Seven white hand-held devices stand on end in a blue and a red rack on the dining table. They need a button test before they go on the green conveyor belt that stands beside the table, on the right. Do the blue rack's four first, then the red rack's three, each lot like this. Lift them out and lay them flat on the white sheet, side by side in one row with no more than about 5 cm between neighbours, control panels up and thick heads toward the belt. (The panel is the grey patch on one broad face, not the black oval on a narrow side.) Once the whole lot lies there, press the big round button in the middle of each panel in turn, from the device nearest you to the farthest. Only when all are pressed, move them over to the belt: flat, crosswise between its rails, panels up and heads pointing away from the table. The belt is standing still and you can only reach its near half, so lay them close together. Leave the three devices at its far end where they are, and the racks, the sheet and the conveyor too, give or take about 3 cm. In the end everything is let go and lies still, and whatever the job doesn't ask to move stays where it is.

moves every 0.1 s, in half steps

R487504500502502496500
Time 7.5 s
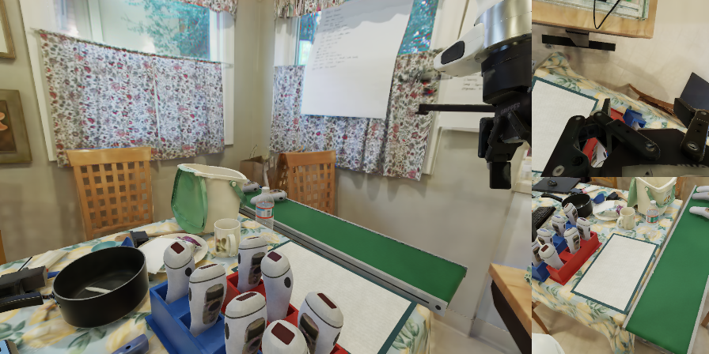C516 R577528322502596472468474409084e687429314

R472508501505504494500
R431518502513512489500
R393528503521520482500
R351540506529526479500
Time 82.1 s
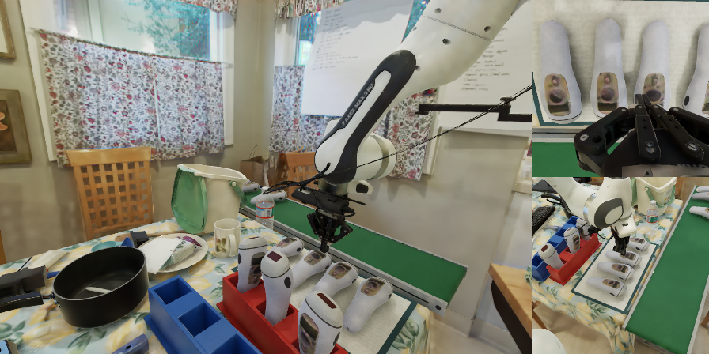C516 R542598408496600500429498571000e597453341

R472530549500502491500
R490538528500502491500
R497540514500502491500
R501534503499502493500
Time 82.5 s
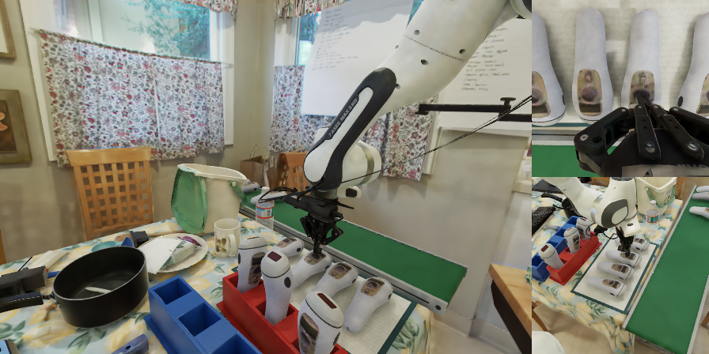C516 R540604413499600500429499570000e593459344

R501528498
R501518498
R505518496
R505518494
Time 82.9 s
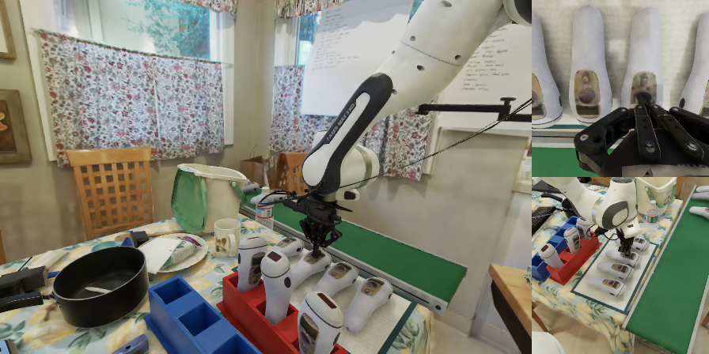C516 R540605413499600500429499570000e592460345

R505518494
R505518494
R505518494
R505518494
R505518494
R505518494
R505518494
R505492494
R505466494
R490456511
R473448526
R457450543
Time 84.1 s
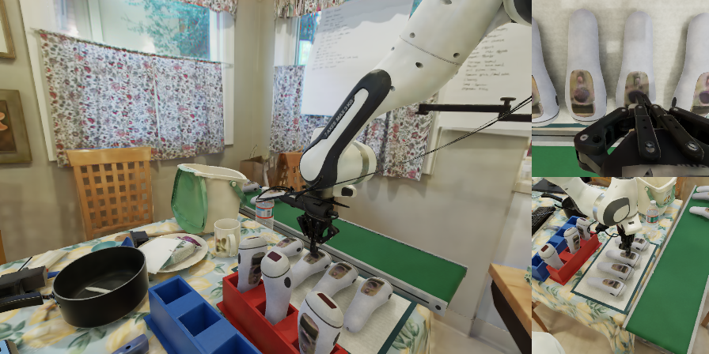C516 R537602415498600500429499570000e592461345

R449460555500504496500
R446476564501504494500
R447490572502504492500
R446504578501504489500
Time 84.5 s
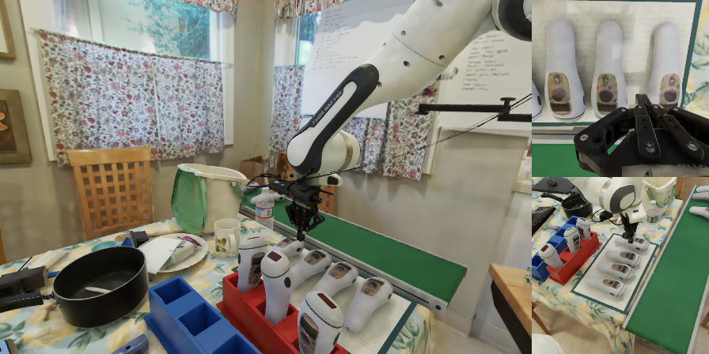C516 R528598423496600499429498571000e591464348

R443510579501504489500
R454520566503502490500
R466526552503502490500
R482532531503502490500
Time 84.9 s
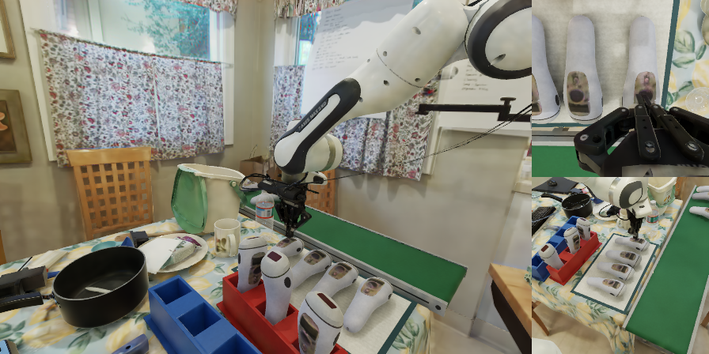C516 R522601431496600499429498571000e588474353

R491532518503504490500
R496528507503504490500
R502524501502504492500
R503516499501504494500
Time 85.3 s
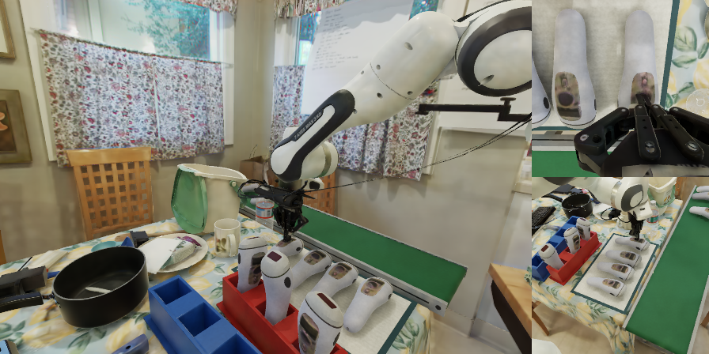C516 R520605433497600499429498571000e587478354

R506520497501504494500
R506520497501504494500
R506520497501504494500
R506520497501504494500
R506520497501504494500
R506520497501504494500
R506520497501504494500
R506520497501504494500
R506520497501504494500
R506502497501504494500
R506484497501504494500
R498470486505504496540
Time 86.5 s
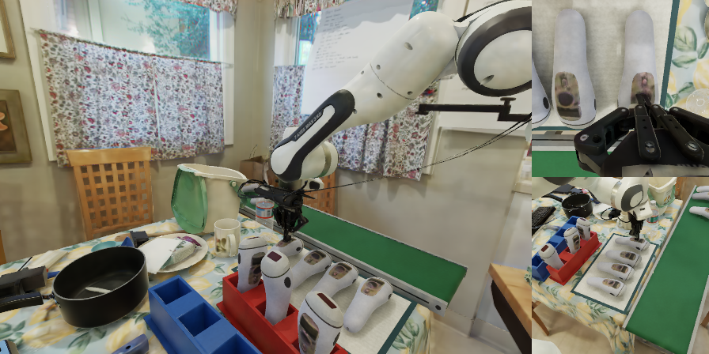C516 R520605433497600499429498571001e587478354

R491456475507504499540
R478454455513506505540
R470454437520506510540
R473462427519508512540
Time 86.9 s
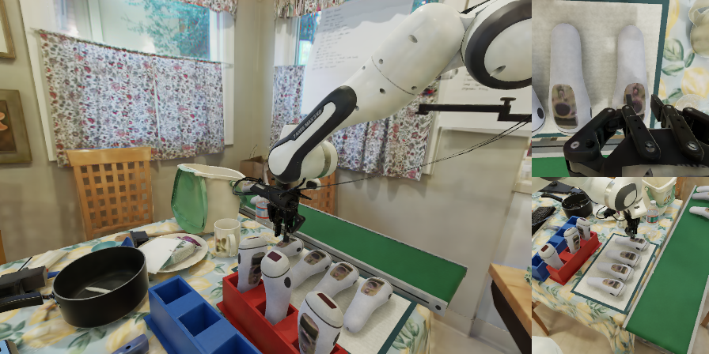C516 R515602430493600506429491570032e586476350

R481470425517508511540
R497474444510508507539
R510474464505508503531
R516472481502506501523
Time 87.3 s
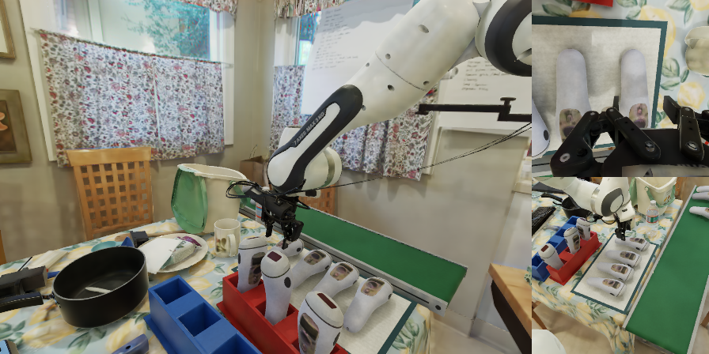C516 R511602423489599512430484570065e585473344

R517470489500506500514
R514472490500506500506
R514472490
R512476490
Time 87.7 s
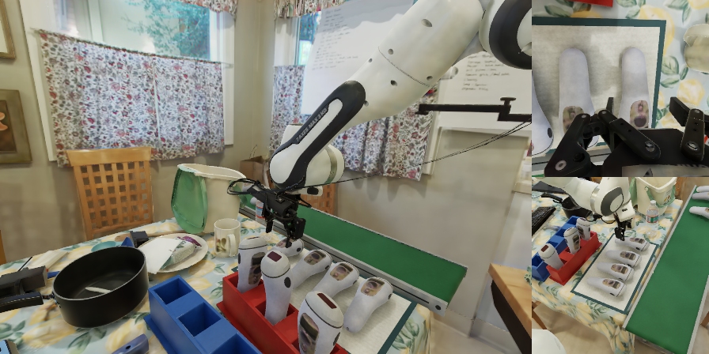C516 R512600422488599511432484571075e586471344

R509482491
R506492492
R504500497
R502504501
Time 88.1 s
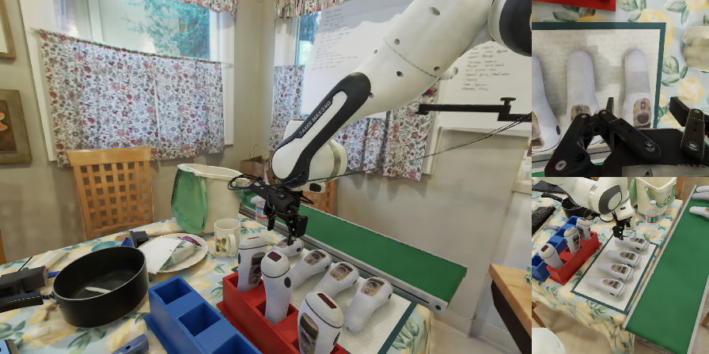C516 R513598421488599511433484572075e587468342

R502506505
R500504509
R498504508
R496504507
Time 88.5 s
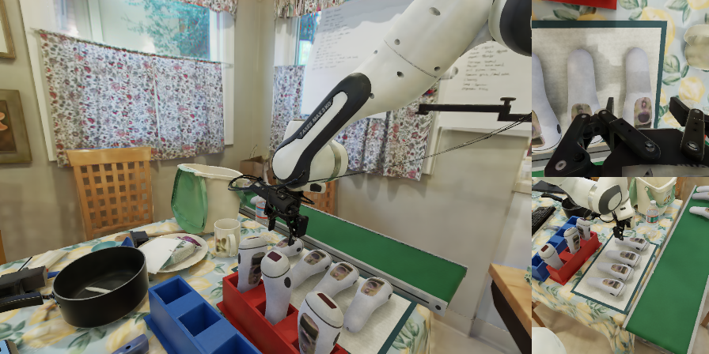C516 R514598421489599512433484572075e586468342

R495504504
R495504504
R495504504
R495504504
R495504504
R495504504
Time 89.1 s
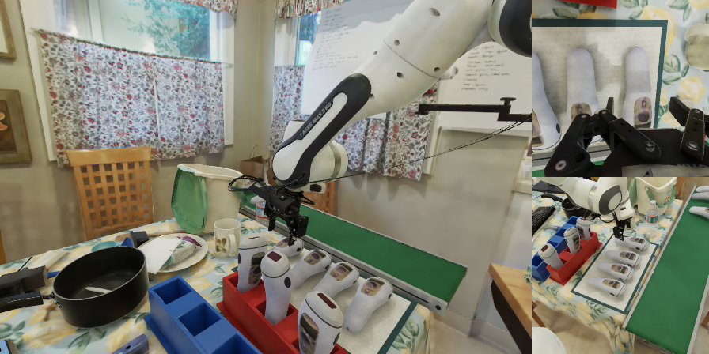C516 R514598421489599512432484572075e586468342

R495502504
R496502503
hold
hold
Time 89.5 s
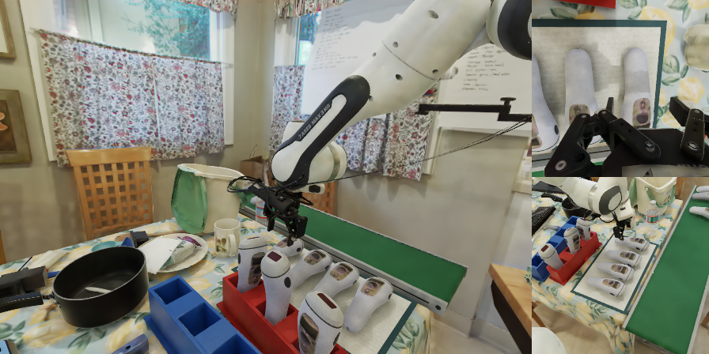C516 R513599421489599512432484572075e586469342

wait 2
R498512504
R497526505
R494552508
R489574508
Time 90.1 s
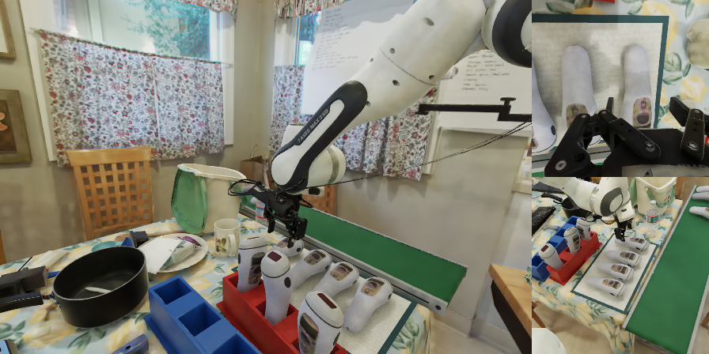C516 R514602423490599513432484572075e585472343

R485584508
R480586508
R479568505
R478550502497500505500
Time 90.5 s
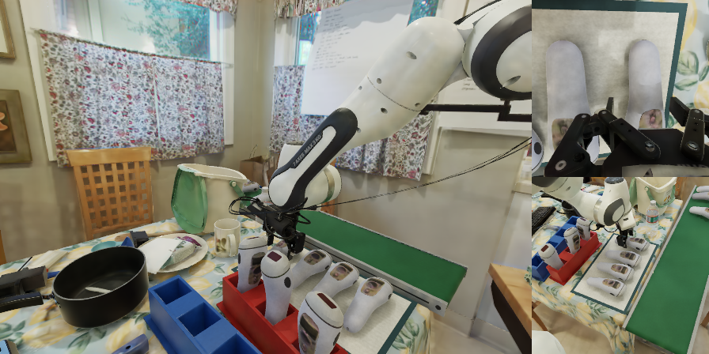C516 R514613424492599513431485571075e583480346

R478528500496500507500
R479512496496500507500
R482504495496502507500
R486500493496502507500
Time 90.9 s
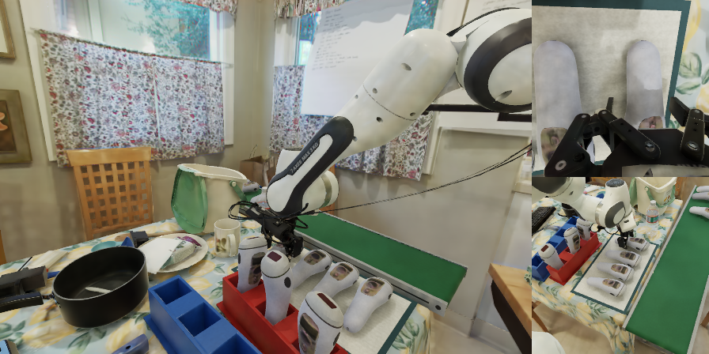C516 R512616425491599514431484571075e582483347

R489500492496502507460
R491502491497502505460
R493502492497500505460
R496500495498498504460
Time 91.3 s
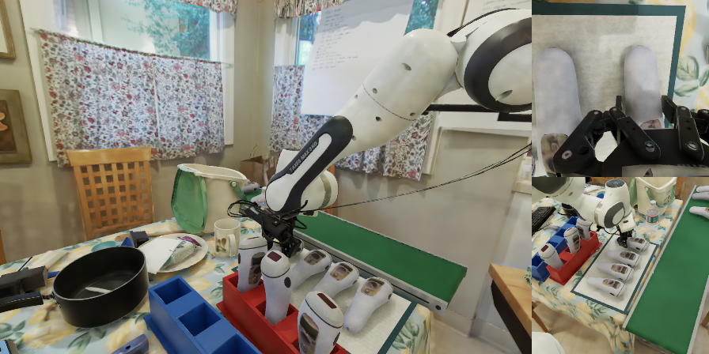C516 R511616424489599513433483572053e582483347

R499500497497498501460
R502500496498496499460
R502500496498496499460
R502500496498496499460
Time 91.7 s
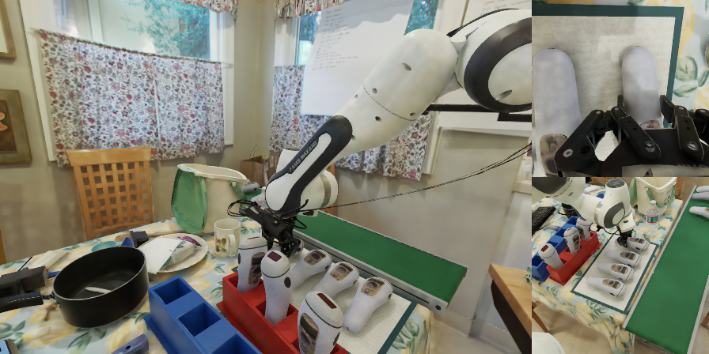C516 R511616424489599513433483572051e582483347

R502500496
R502500496
R502500496
R502500496
R502490496
R502478496
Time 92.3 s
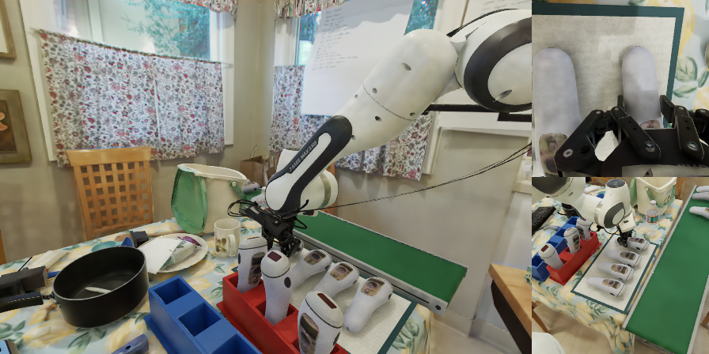C516 R511616424489599513432483571051e582483347

R511446508
R521414520
R546392551500502500490
R571382575502502501490
